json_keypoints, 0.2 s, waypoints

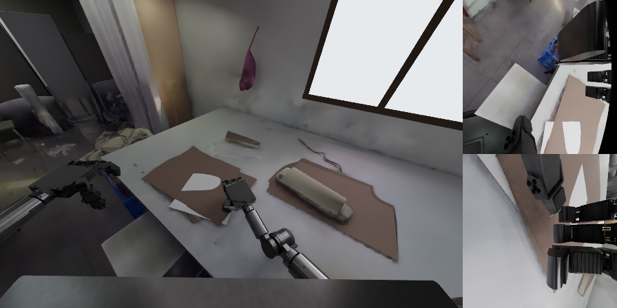R 502 9 52, 28 28 -92, -96 8 -27, 0, tips -61 -87 115, -60 -96 120, -32 -95 97, -6 -90 64. L 403 474 216, 2 -17 -99, 91 41 -5, 123, tips -61 49 146, -92 188 127, -70 213 122, -11 105 33. Base. Camera 52 -1 669, 79 0 -61, 1 -100 1
{"right": {"points": [467.8, -24.7, 161.6, 511.5, 8.4, 54.3, 492.3, 10.1, 48.9], "thumb": [-61.2, -87.2, 114.6], "index": [-60.3, -95.7, 120.0], "middle": [-31.7, -94.6, 97.2], "ring": [-5.5, -90.1, 64.4]}, "left": {"points": [400.9, 494.0, 334.5, 468.0, 503.1, 212.3, 337.4, 445.1, 220.0], "thumb": [-60.6, 49.1, 146.0], "index": [-92.4, 188.1, 127.1], "middle": [-69.9, 213.1, 122.2], "ring": [-11.1, 105.0, 32.7]}, "base": [0.0, 0.0, 0.000]}

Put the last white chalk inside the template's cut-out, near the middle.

{"right": {"points": [467.8, -24.7, 161.4, 511.4, 8.4, 54.2, 492.3, 10.1, 48.8], "thumb": [-61.1, -87.1, 114.8], "index": [-60.5, -96.2, 120.5], "middle": [-31.7, -94.5, 97.1], "ring": [-5.5, -90.0, 64.2]}, "left": {"points": [400.9, 494.0, 334.5, 468.2, 503.1, 212.3, 337.2, 445.0, 220.0], "thumb": [-60.4, 49.8, 145.8], "index": [-92.9, 189.0, 126.9], "middle": [-69.8, 213.0, 122.3], "ring": [-10.9, 105.0, 33.2]}, "base": [8.5, 5.6, 0.013]}
